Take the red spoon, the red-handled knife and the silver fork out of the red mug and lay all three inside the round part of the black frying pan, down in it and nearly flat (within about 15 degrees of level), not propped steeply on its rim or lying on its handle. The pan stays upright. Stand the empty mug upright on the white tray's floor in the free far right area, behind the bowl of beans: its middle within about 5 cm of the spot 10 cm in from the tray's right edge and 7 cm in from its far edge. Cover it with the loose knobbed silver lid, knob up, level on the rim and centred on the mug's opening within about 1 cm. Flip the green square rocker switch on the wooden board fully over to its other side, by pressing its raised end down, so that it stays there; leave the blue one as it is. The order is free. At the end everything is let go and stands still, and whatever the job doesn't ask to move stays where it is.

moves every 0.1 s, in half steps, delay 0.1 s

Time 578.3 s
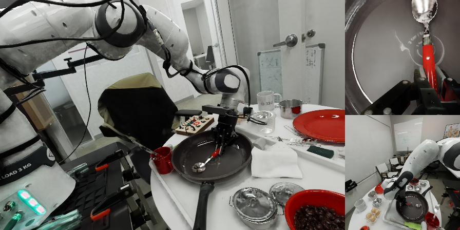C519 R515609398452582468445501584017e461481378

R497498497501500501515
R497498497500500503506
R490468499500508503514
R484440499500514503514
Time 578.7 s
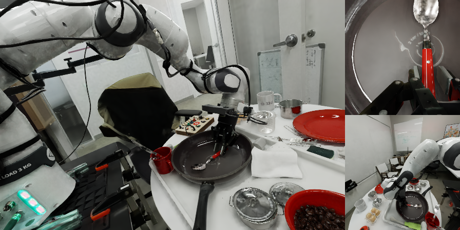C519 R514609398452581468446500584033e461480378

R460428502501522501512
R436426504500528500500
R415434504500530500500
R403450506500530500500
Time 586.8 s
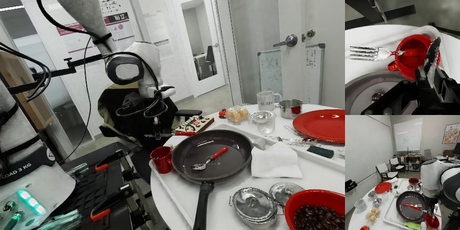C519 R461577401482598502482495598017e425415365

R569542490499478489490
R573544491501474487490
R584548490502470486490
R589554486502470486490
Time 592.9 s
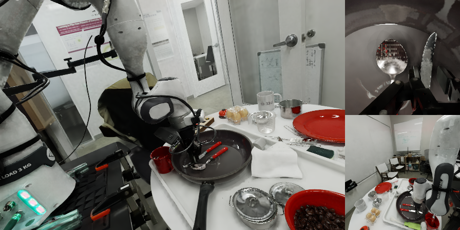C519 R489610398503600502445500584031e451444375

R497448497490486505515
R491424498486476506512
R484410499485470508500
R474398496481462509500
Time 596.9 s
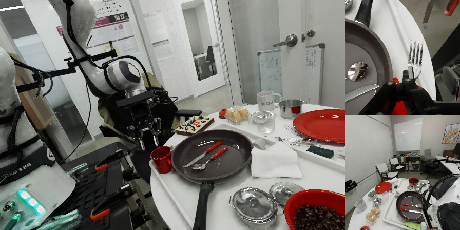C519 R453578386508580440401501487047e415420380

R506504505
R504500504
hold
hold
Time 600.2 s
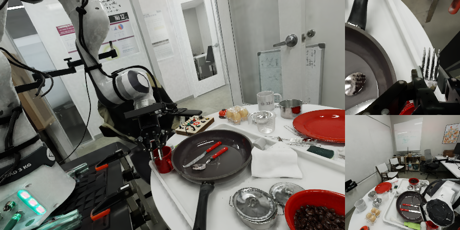C519 R458587379504580440400499492025e422427385

R500506503
R502506504
R501488499
R503470494
R503452481
R501432469
R498418458504500501490
R489410450509500502490
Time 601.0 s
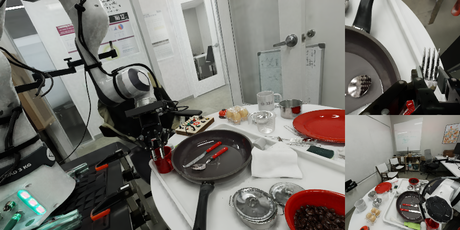C519 R460585378505580440400501493025e422425383

R486410452520500505490
R485414457531500507490
R491428468540502507490
R497438473541506505490
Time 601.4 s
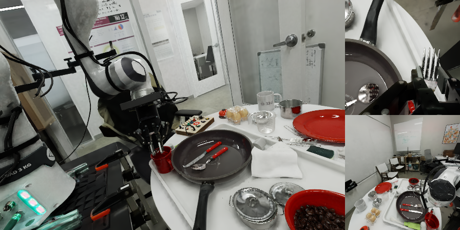C519 R462576373505584447400503494024e419417372

R513454482536514503490
R525466490531520501490
R535482500524526500490
R540492504521530500490
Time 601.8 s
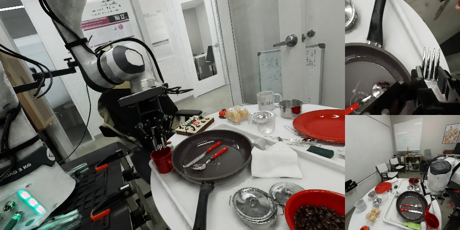C519 R468571370502593462400505505024e419411361

R546504506518532498490
R554514509518532498490
R558528507517534496490
R561538507515536498490
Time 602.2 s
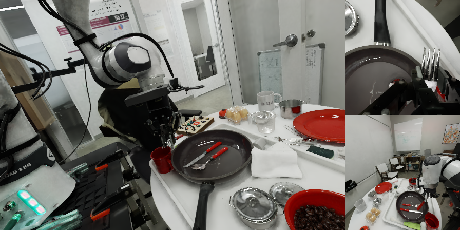C519 R476572371499596471403507524024e423413360

R561550510515538498490
R563556514517540496490
R561560513517540496490
R559560513517538496490
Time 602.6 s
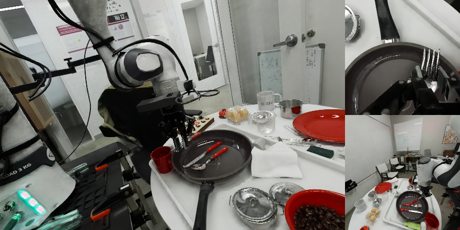C519 R485578372498598478410508543024e430417363

R559560513517538496490
R560558514517538496490
R562562516517542496490
R563566517518544495490
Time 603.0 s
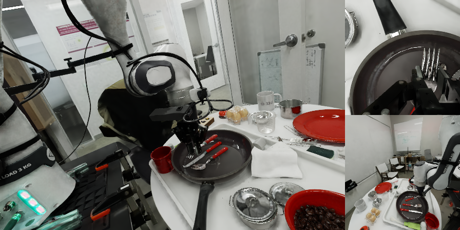C519 R495587373498599487423506563024e441426364

R552568517518542495490
R540568515518540495490
R523566513514534497490
R512558514513528498490
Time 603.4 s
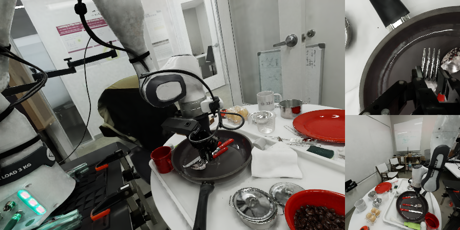C519 R501596373499600494435504576024e450433363

R506548514510522498490
R503534514508516500490
R503526511506510500490
R503520511506506500490
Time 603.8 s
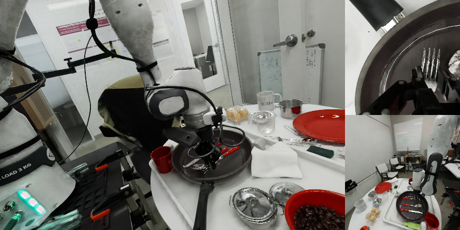C519 R502605374500600498444502583024e456440362

R502516510506504500490
R502516510
R502516507
R502516507
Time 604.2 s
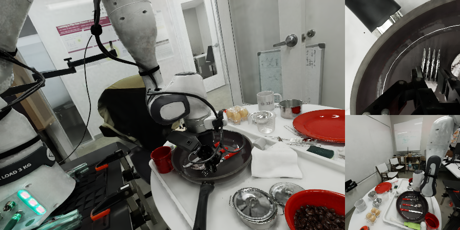C519 R502607374501600499444501583024e457443362

R502512507
R502506507
R502500507
R500496508
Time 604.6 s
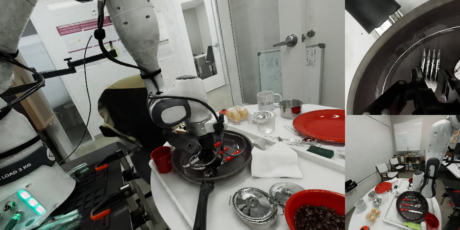C519 R503610374501600499444501583024e459445362

R499496507
R500496506
R500496503
R500496500
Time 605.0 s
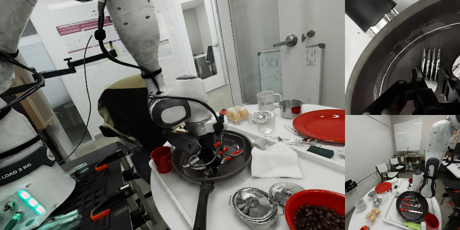C519 R503610375501600500446500584024e459445361

R499496499
R499496499
R499496499
R497496500
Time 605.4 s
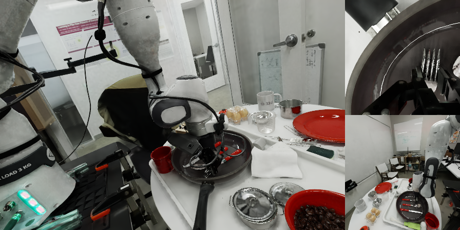C519 R503610375501600501445500584024e459445361

R497496500
R497496500
R497496500
R499496499
R499496499
R499496499
R499496499
R497496500
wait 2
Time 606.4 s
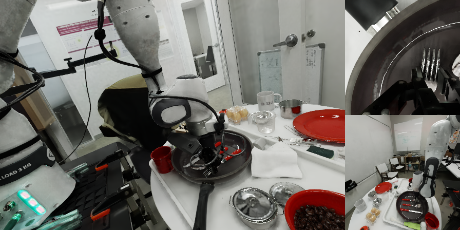C519 R503609375500600501445500584024e459445361

hold
hold
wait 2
R497500497500502500515
R499500499500502500515
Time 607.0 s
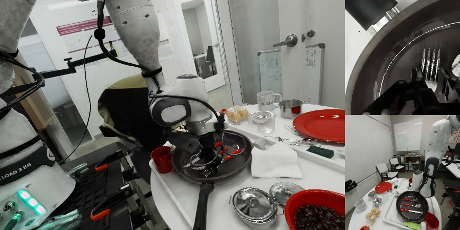C519 R503609375500600501445500584024e459444361

R499498499500502500515
R500498500499500499508
R500466508
R501434517499498499500
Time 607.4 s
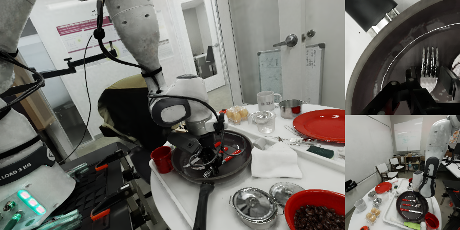C519 R503609375500600501445500584040e458443361

R501412558500494500500
R500400595499492499500
R500416610499494499500
R497438608499494499500
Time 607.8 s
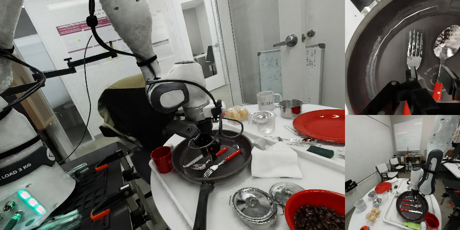C519 R504598384500600502442499582040e453437363

R499460594
R507478585497498497461
R515488584497498497461
R518494590497496497464
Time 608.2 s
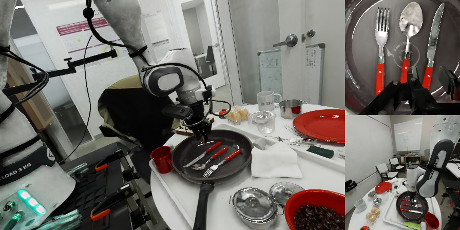C519 R502590399501600503439498580031e445431368

R519500568497498497474
R520506570497498497484
R522514574497498497494
R524518587496496499500
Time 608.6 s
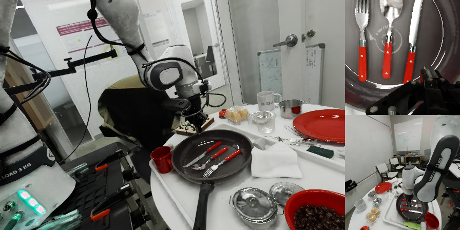C519 R502587412501600504438498578000e442432373

R523522573
R523526578496496496500
R525528582496496496500
R525528591496496496500
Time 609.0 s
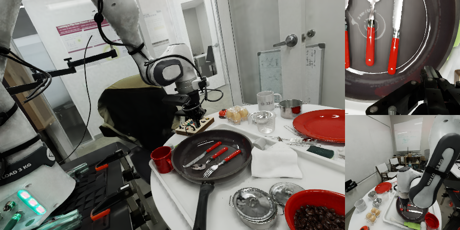C519 R502586424501600504436497577000e441434377

R526528572496498496500
R525528577496498496500
R526528581494496495500
R527526592494496495500
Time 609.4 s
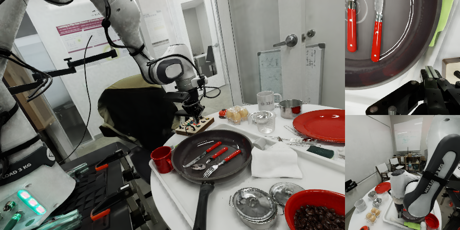C519 R502586435501600505434497575000e440437381

R525526574494496495500
R523528578494496495500
R526530581494496495500
R528530594494496495500
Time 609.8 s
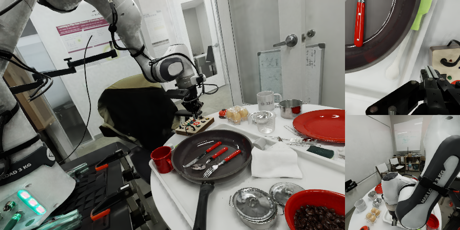C519 R502586446501600505432497573000e440441386

R526530575494498495500
R526536578494498495500
R526542578495496493500
R528546579495496493500
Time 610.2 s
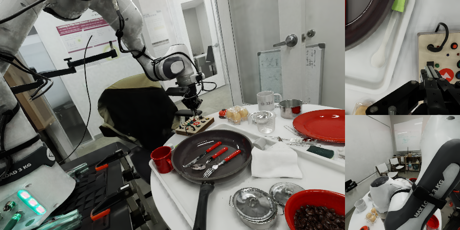C519 R503586457501600505431497572000e439446390

R526544570495496493500
R524556551494498495500
R523562534494498495500
R521566522496500496500
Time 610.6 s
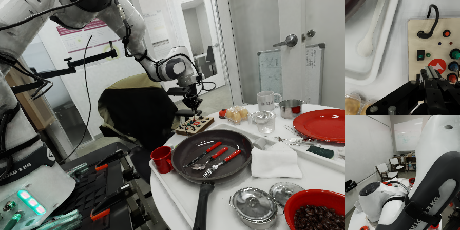C519 R504589465501600505429497571000e440452393

R521562516497500494500
R519556515497500494500
R519550515497500494500
R519546518498500493500
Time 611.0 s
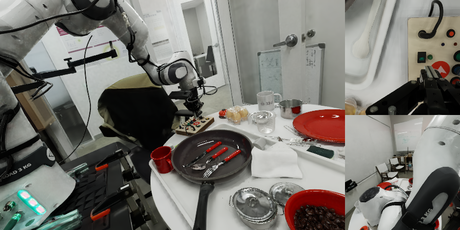C519 R504594465501600504429497570000e441457394

R518546516498500493500
R518546516498498493500
R516540515498500493500
R516536515498500493500
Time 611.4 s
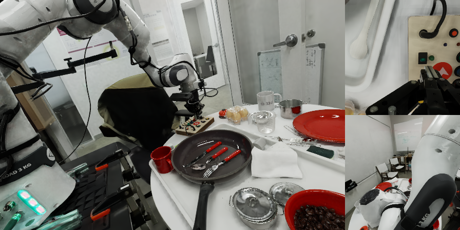C519 R505597466501600504429497570000e441459395

R515530513498500493500
R515528513498500493500
R515528511498500493500
R515528511498500493500
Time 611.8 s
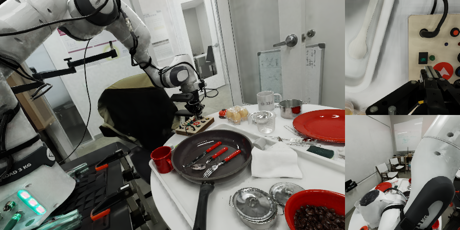C519 R505597466501600504429498570000e441461395

R512526511
R510518509
R507510507
R504500504
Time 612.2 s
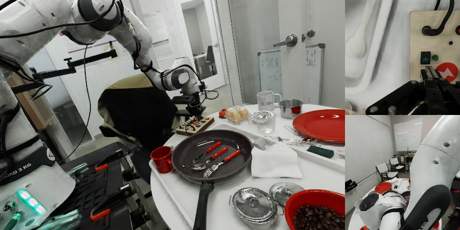C519 R506601467503600503429500570000e442464396

R504496501
R501494499
R500494497
R497496494
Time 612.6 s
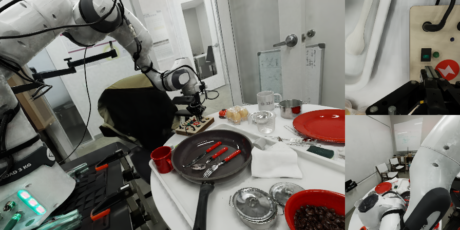C519 R507601468504600504429500570000e442465397

R497498494
R496498496
R496498496
R496498496
R496498496
R496498496
R496498496
R496498496
R497496497
R497496497
R499496499
R499496499
R499496499
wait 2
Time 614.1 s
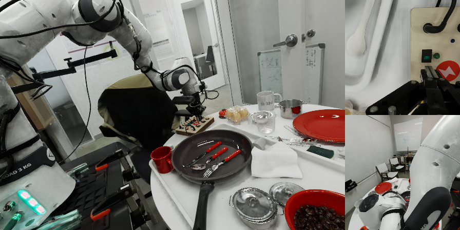C519 R507601468504600503429500570000e442464396

hold
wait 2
R497506497
R496510496500498500500
R494510495
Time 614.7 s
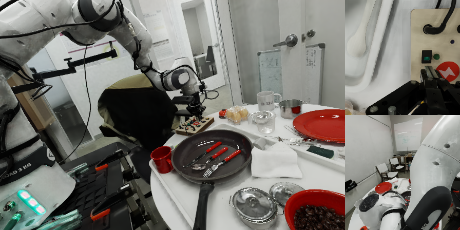C519 R506601467504600503429500570000e442464396

R495512493
R494514492501496501500
R495512493
R497514497
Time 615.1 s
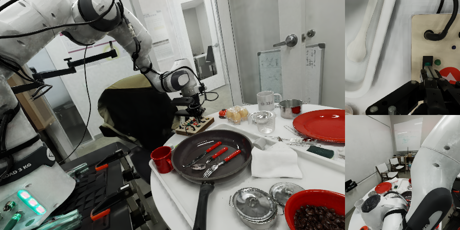C519 R505602466503600503429501570000e441464396

R500518500
R502516504
R503520506
R503524506
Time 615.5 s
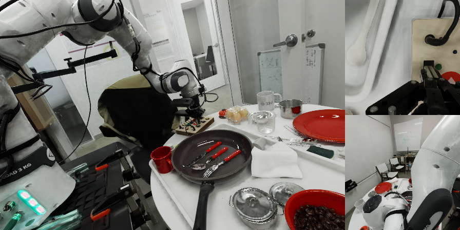C519 R505603465503600502429501570000e441464396

R505524507
R505530507
R506532508
R508530510
R508532510
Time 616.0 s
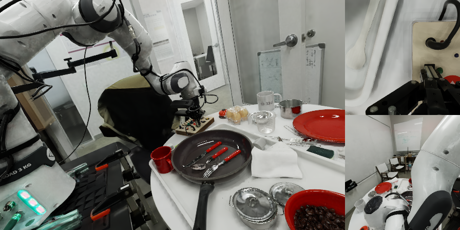C519 R504605464503600502429501570000e442465397

R509536511
R509536511
R508542510
R508546510
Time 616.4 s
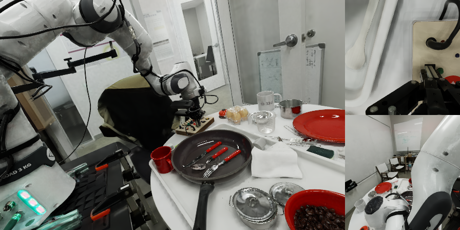C519 R504605464503600502429501570000e442465397

R500500500500500500500
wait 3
R501486501
R504472504
R506458505
R506448505
R501460501
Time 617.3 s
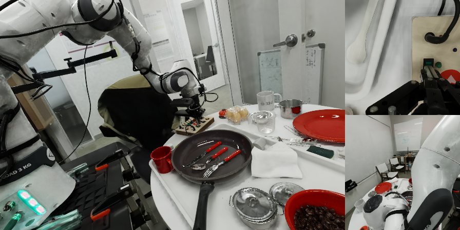C519 R505602466504600504429501570000e441463396

R498476496
R495490493
R495500490
R498502493
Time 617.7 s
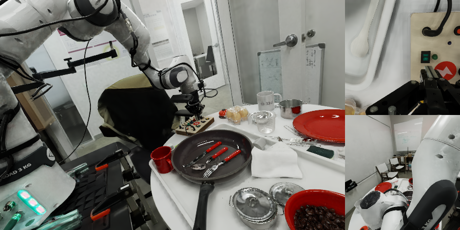C519 R506598466504600504429500570000e441460396

hold
hold
hold
R503498503
